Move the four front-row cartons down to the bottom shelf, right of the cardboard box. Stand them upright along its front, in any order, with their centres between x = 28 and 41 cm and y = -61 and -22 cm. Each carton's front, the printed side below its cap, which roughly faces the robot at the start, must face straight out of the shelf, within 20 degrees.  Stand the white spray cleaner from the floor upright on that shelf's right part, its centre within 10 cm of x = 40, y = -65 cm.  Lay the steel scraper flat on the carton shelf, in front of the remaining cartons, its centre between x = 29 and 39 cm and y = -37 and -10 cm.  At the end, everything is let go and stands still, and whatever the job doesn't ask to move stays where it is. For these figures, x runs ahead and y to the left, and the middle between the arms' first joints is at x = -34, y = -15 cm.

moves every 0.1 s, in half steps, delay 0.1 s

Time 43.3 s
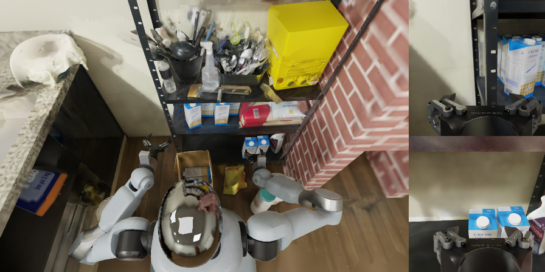C557 R575813424502549587600499498088e617722303 L438741411512526596599503486102e374750272

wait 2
R492490498500498500507
R485478497500498500507
R466450494500498500505
R450428490
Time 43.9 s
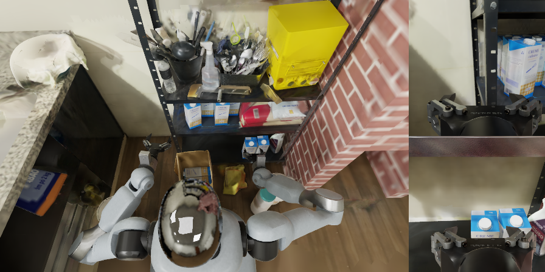C557 R573810424502549587600498499093e618721302 L438741411512526596599503486102e374750272

R434410490501494502500
R428404488501494502500
R431400489502494503500
R427400489502494503500
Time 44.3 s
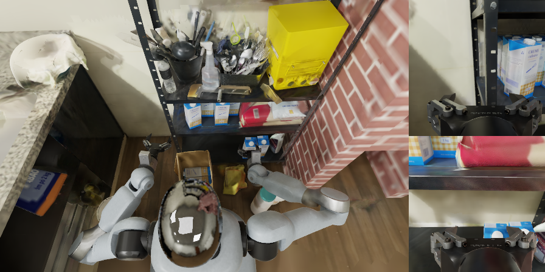C557 R559791421499549587600498502094e620716302 L438741411512526596599503486102e374750272

R432400495503496501500
R427400501503494501500
R428400512501498502500
R429398521
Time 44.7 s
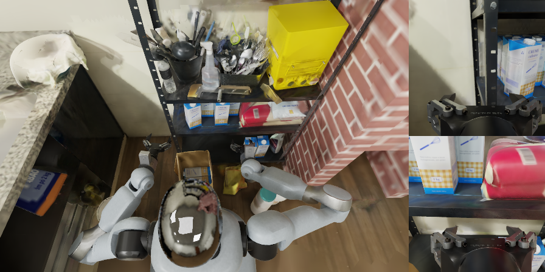C557 R547772420498550587600498503094e618714306 L438741411512526596599503486102e374750272

R427396533502502503500e465520560
R431400540501504502500e454522573
R432404546501506502500
R437404551501506502500
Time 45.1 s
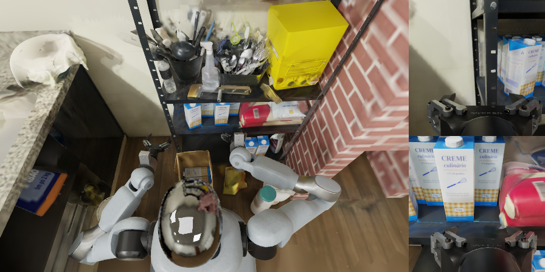C557 R533753427501551586600498500094e611716319 L438741411512526596599503486102e374750272

R440410549501506502500
R448416546501506502500
R462442534
R476460523
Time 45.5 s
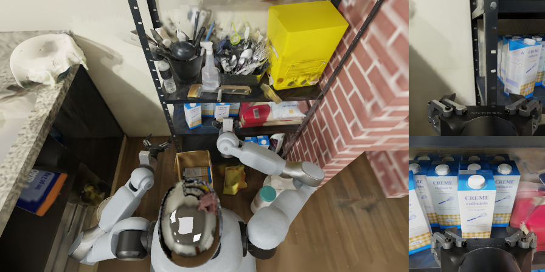C557 R524739434503551586600499497094e601716332 L438741411512526596599503486102e374750272

R492484509
R498496504
hold
Re499492505
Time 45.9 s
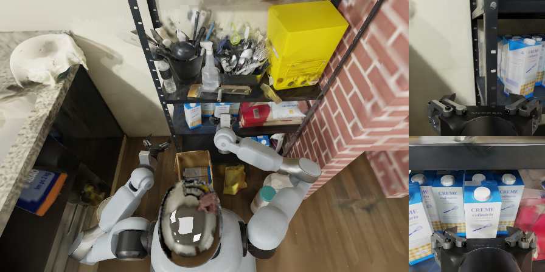C557 R522736436503551586600499497094e599715335 L438741411512526596599503486102e374750272

Re499492505
hold
hold
hold
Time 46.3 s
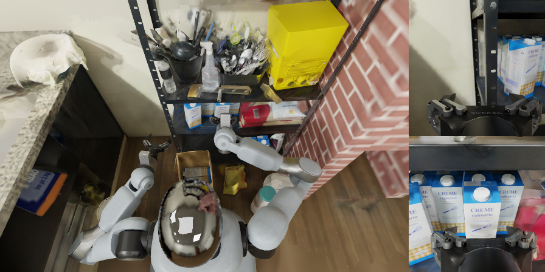C557 R522735436504551586600499496094e599714335 L438741411512526596599503486102e374750272

hold
hold
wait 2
R501502509
R502502515500496500500
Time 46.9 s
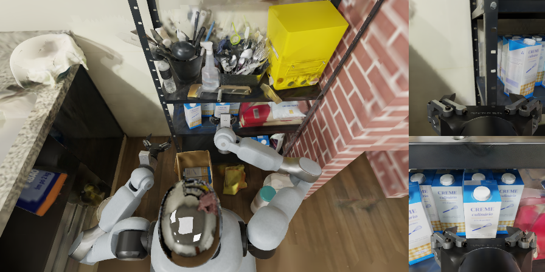C557 R522736437504551586600499497094e599714335 L438741411512526596599503486102e374750272

R505504532
R507502544502496499500
R505502548e495480512
R504500542e491476517
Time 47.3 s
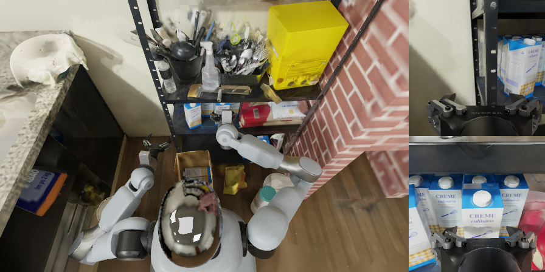C557 R523737444501551586600499500094e599712336 L438741411512526596599503486102e374750272

R500496532
R500498523
R498500520
R500500512499500498460
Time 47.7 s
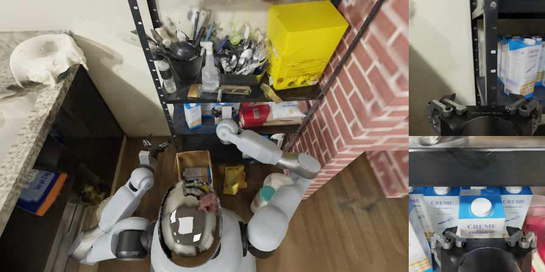C557 R523737450501551586600499499094e597710338 L438741411512526596599503486102e374750272

R499498503499500498460
R497498499500500500460
R498500501500500500460
R500500500500500500460
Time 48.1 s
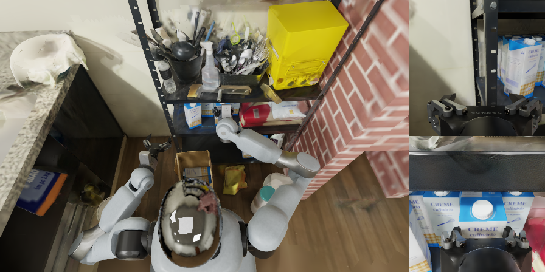C557 R523737450501551586600499500070e597710339 L438741411512526596599503486102e374750272

R500500500500500500460
R500492500
R500484500
R500478500
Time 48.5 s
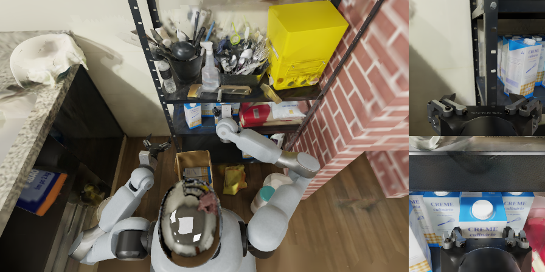C557 R522737450501552586600499500069e597709339 L438741411512526596599503486102e374750272

R501472502e503472505
R500474504e503474505
R501474506
R501476506
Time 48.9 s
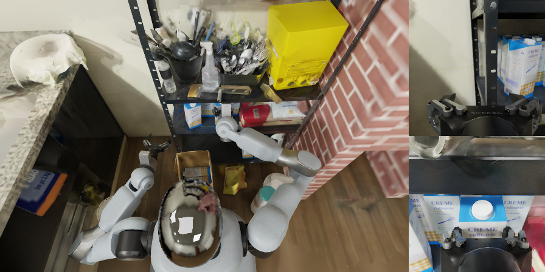C557 R522737450501553585600498500068e597707339 L438741411512526596599503486102e374750272

R501476506
R501476506
R499478505
R498484504
R499488503
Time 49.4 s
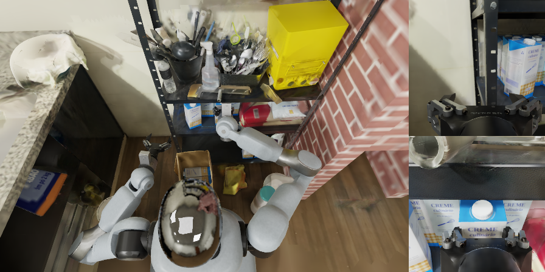C557 R523735450501552585600498500068e597706339 L438741411512526596599503486102e374750272

R498492501
R498494501
hold
hold
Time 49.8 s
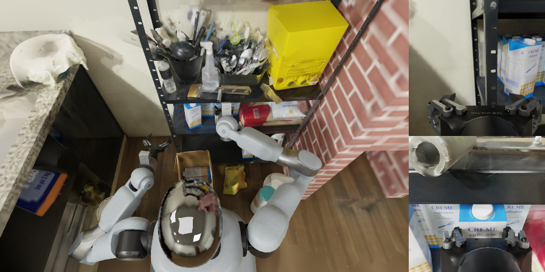C557 R523734450501552586600499500068e598706339 L438741411512526596599503486102e374750272

hold
R500496488
R499494475500498500490
R499492450
R500492433499496498490
R498496441
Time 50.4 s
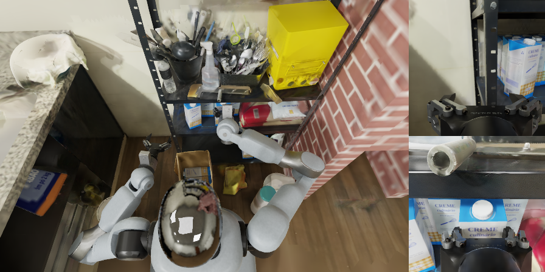C557 R523732444500551586600498501068e600705337 L438741411512526596599503486102e374750272

R497498439498496501490
R502498432498496501490e530484471
R501496430e531480470
R503506429499494498490
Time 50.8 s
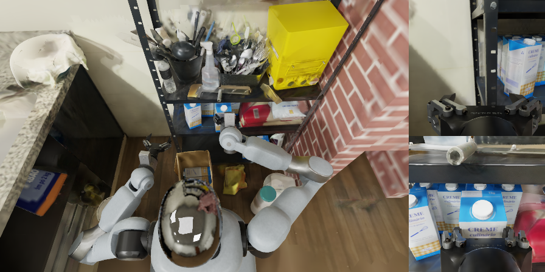C557 R523729431498551586600499503068e606704331 L438741411512526596599503486102e374750272

R504518428499492498490
R506526431497494499490
R510550450
R518570467
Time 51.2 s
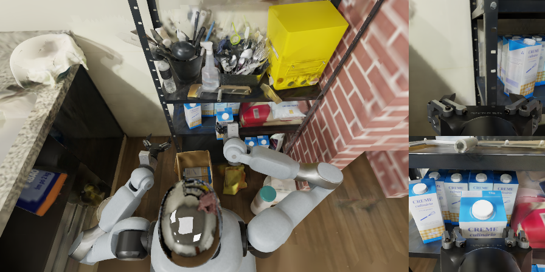C557 R524730419494550587600499507069e612703324 L438741411512526596599503486102e374750272

R522580474495498499490
R521586481494498497490
R519584489
R520586491
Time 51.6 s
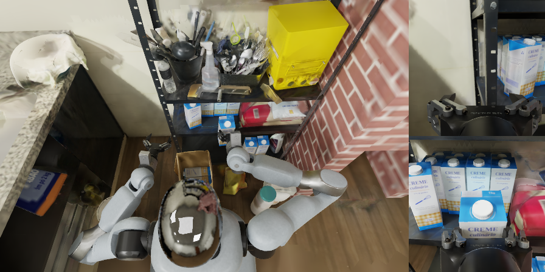C557 R527742416493549587600499508069e615706318 L438741411512526596599503486102e374750272

R524588493495498499490
R525588495
R526586494
R523588491
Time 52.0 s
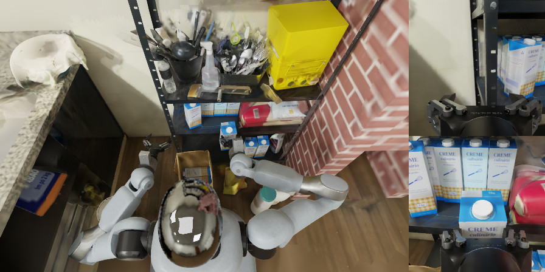C557 R531758416492550586600498510069e617709313 L438741411512526596599503486102e374750272

R521588492
R523586491
R525588492495500499490
R524588490
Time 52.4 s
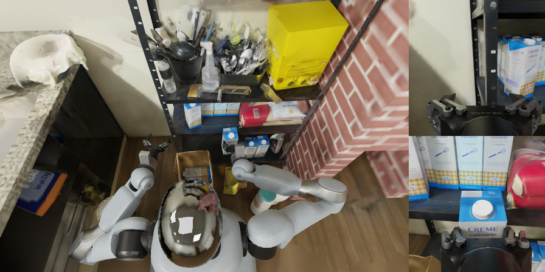C557 R534770416492550586599499510069e617712311 L438741411512526596599503486102e374750272

R524584490497500499490
R524586490
R524588490495498499490
R523586491
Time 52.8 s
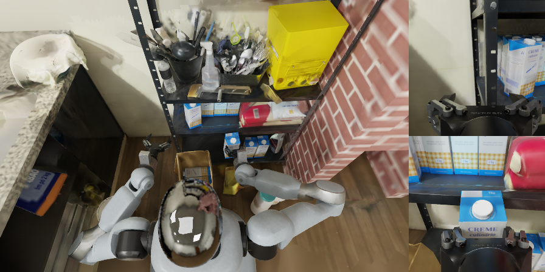C557 R538783416491550586599499511070e617715309 L438741411512526596599503486102e374750272

R522582499e493530492
R521582504e490534494
R522580506
R521574516498504501490
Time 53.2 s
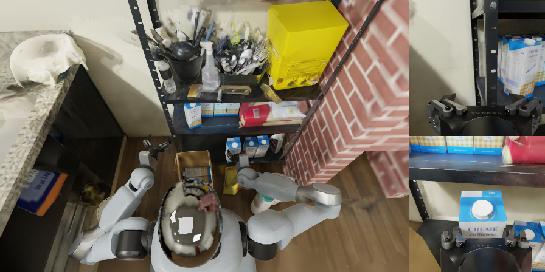C557 R542798417490551586599498512070e616720309 L438741411512526596599503486102e374750272

R521572525500506500490
R519572524500506500490
R519570528497508499490
R518568536497508499490
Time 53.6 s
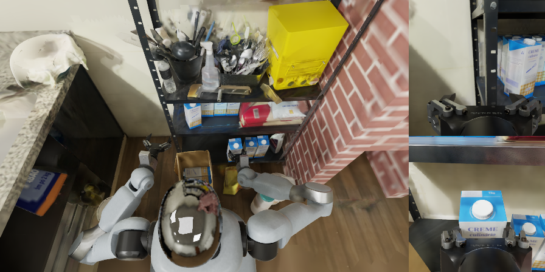C557 R546811424494550587600498508070e611726312 L438741411512526596599503486102e374750272

R518562538500508500490
R521560541500508500490
R522560542498510501490
R521556541500510500490
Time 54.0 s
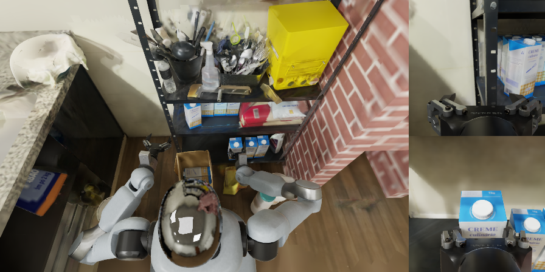C557 R549822433498549587600498504070e603733317 L438741411512526596599503486102e374750272

R520556542500508500490
R520562542500508500490
R517556529500508500490
R514548515
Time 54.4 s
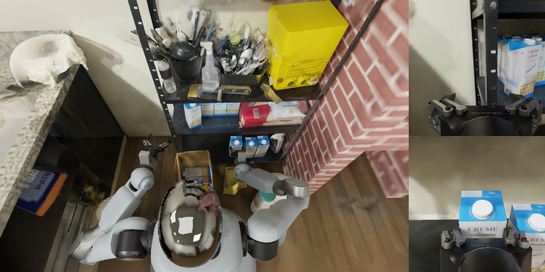C557 R551830441501548588600498500070e596738322 L438741411512526596599503486102e374750272

R507540505
R506536503
R506524499498502501520
R506514494498502501520
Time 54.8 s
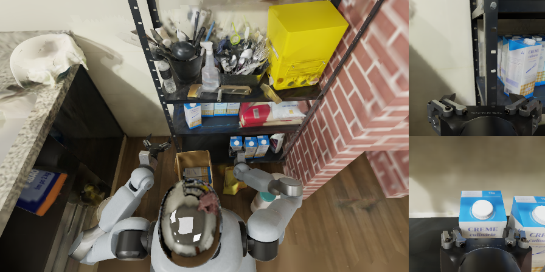C557 R551836444502548588600498499071e592742323 L438741411512526596599503486102e374750272

R503510494498502501517
R504524484496500500505
R504530479493500500500
R503526482
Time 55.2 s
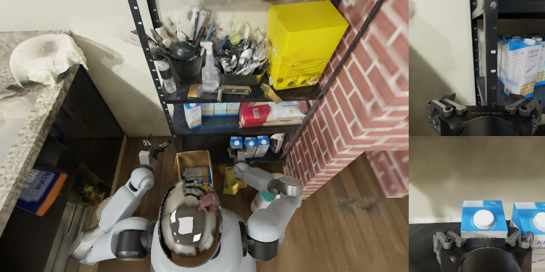C557 R551834445502547588600499499088e591742323 L438741411512526596599503486102e374750272

R503516489e499508491
R504502486e509504488
R503488485
R499462470
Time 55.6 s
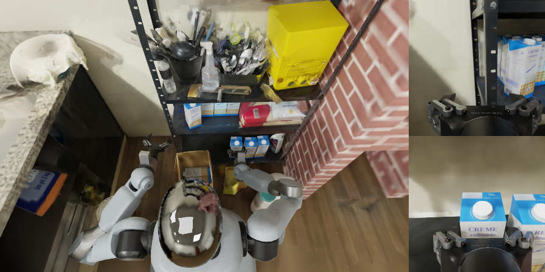C557 R552836443502548587600499498088e593742322 L438741411512526596599503486102e374750272

R496446458
R493432444
R490422439
R489426442
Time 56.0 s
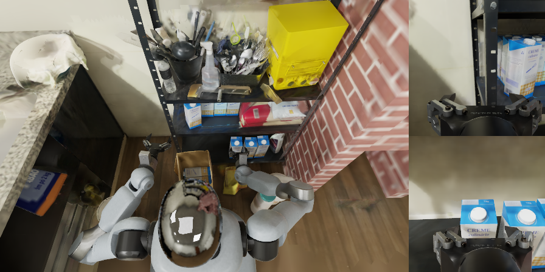C557 R553825434503549587600498497088e601736317 L438741411512526596599503486102e374750272

R489434449
R491454464
R491470477
R495486491
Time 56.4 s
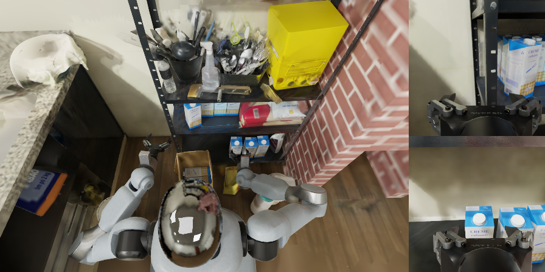C557 R552814424502549587600499498088e609730311 L438741411512526596599503486102e374750272

R496494498
R500496500
hold
hold
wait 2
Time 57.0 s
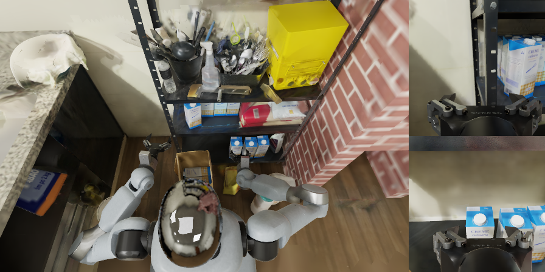C557 R552813424502549587600499498088e610729311 L438741411512526596599503486102e374750272

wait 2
R491490501500498500506
R483480498500498500506
R463456496500496500505
R445438493501492502500
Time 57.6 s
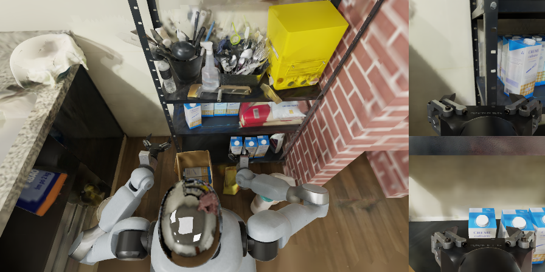C557 R549810423501549587600498500093e610729311 L438741411512526596599503486102e374750272

R431418494502490503500
R429414490501490502500
R423410491501490502500
R423410491501490502500
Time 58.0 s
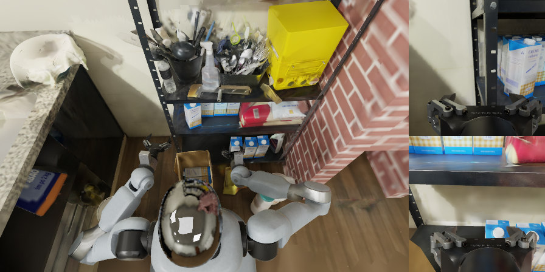C557 R537796421496549587600498506094e611725313 L438741411512526596599503486102e374750272

R421408495503490501500
R419408496503490501500
R420410502502488503500
R422408509502488503500e477500532
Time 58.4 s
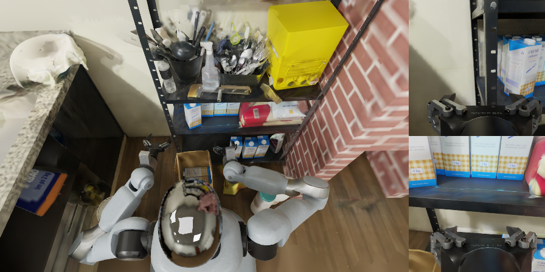C557 R522779420490549586599498513094e608723319 L438741411512526596599503486102e374750272

R427408517501490502500e472500539
R423408522499490503500
R427408533501488502500
R429408541503488501500
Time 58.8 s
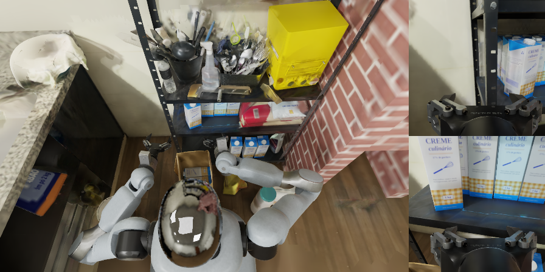C557 R505760423481550584597498522094e602721328 L438741411512526596599503486102e374750272

R433412544500490500500
R431412545501490502500
R439416542501492502500
R445426537500492500500
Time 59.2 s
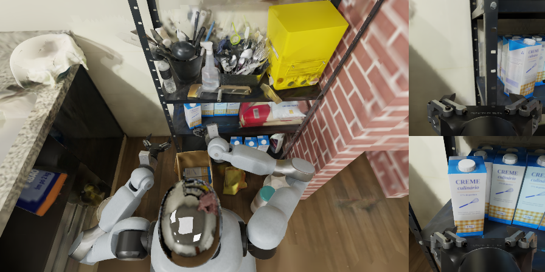C557 R493746430476551583596498529094e595717338 L438741411512526596599503486102e374750272

R461444528501494502500
R475464521e488458523
R490488511e496466514
R496494505
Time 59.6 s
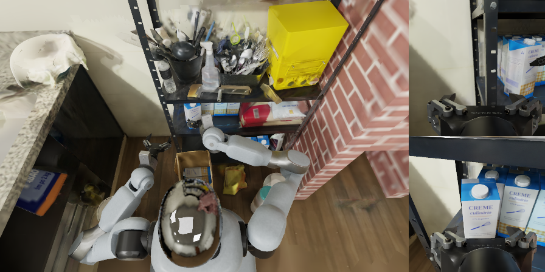C557 R486735435473550582595499532094e590711344 L438741411512526596599503486102e374750272

hold
hold
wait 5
R495502512500496500500
R492506526500492500500
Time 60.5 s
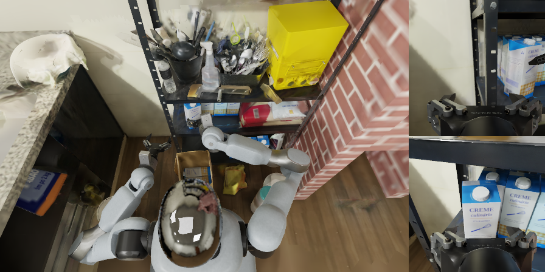C557 R484736436471551581594500534094e589709345 L438741411512526596599503486102e374750272

R491504544
R489502548e478470522
R487500542e478466522
R493496536
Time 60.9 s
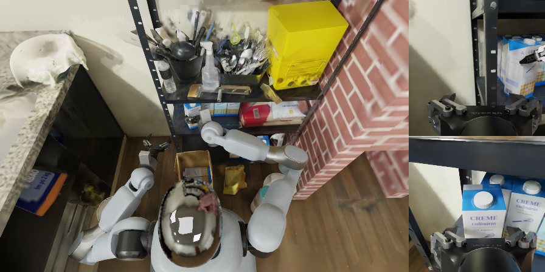C557 R482737443469551580593500536094e587707347 L438741411512526596599503486102e374750272

R494498529
R494500522
R500500512501502497460e492484507
R502500503501500497460e498484504
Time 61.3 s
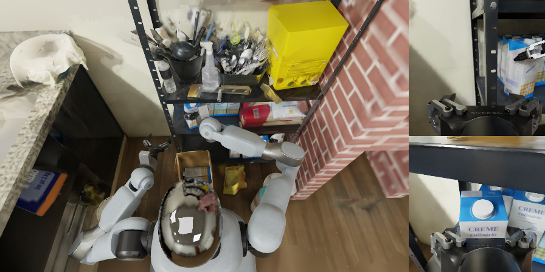C557 R480737448470551581594499535090e584705349 L438741411512526596599503486102e374750272

R501496502502500499460
R500498500500500500460
R500498500500500500460
R501498502500500500460
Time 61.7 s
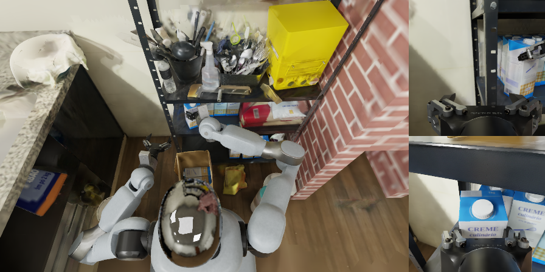C557 R480737448470551581594499535069e584703349 L438741411512526596599503486102e374750272

R500498500500500500460
R500490500
R500484500
R501476502
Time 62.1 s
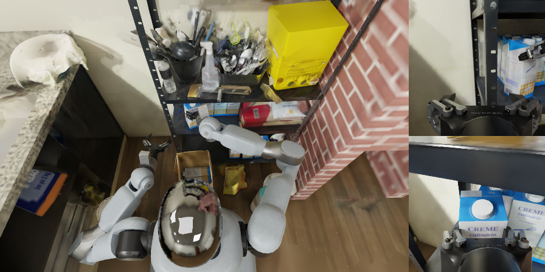C557 R481737448470551580594499535068e584702350 L438741411512526596599503486102e374750272

R499470503e502470503
R500472504e502472503
R501472506
R500474507
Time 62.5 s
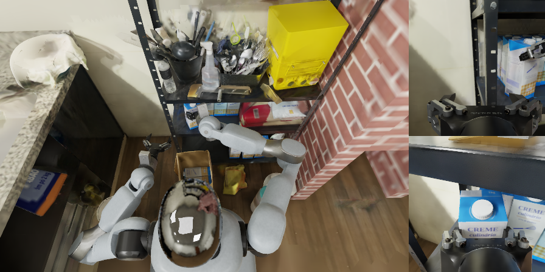C557 R481737447471554579593498536068e584699350 L438741411512526596599503486102e374750272

R499474505
R499474505
R499474505
R499478505
R499484505
